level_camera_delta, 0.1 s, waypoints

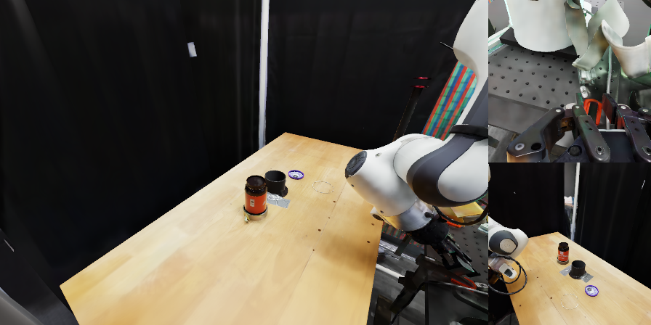R 497 427 271, 74 59 -32, -39 -1 -92, 28. Camera 478, -1 50 87, 100 1 0

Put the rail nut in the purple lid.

R516504500500500500499
